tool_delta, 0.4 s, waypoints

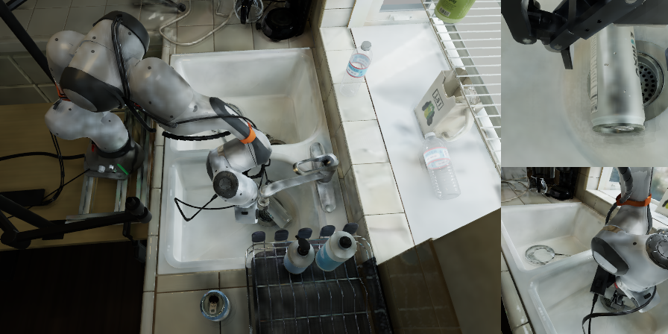R 54 1058 400, 35 91 21, -70 40 -59, 87. Camera 931, 0 89 45, 100 0 0

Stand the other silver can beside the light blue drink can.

R498505548500500500501
